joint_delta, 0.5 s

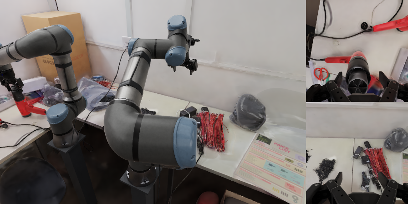R joints -71 -53 -111 -76 81 15, 378 -323 433, 50 1 -86, 2 -100 0, 88. L joints 10 -89 -109 -72 90 -96, 50 749 203, 0 0 -100, -28 96 0, 88. Camera -503 -594 830, 75 38 -54, 46 -89 0

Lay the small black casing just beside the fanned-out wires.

L500513539448500500500
